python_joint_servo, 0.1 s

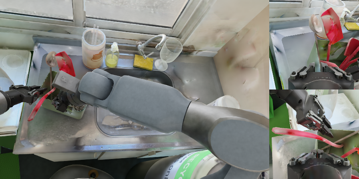R joints -107 -90 89 100 116 -25 -15, 324 256 126, -3 53 -85, 100 6 0, 4. L joints 153 -29 -126 -141 -118 41 -18, 365 313 127, 68 -24 -70, -13 -97 20, 17. Camera 128 53 834, 46 -10 -88, 26 -94 24
right.servo_j([-1.871, -1.578, 1.561, 1.748, 2.029, -0.434, -0.270])
right.gripper.move(0.004)
left.servo_j([2.678, -0.510, -2.208, -2.453, -2.054, 0.707, -0.318])
left.gripper.move(0.017)

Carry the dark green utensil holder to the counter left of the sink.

right.servo_j([-1.926, -1.589, 1.580, 1.740, 2.009, -0.450, -0.232])
right.gripper.move(0.000)
left.servo_j([2.698, -0.527, -2.160, -2.442, -1.989, 0.684, -0.258])
left.gripper.move(0.000)
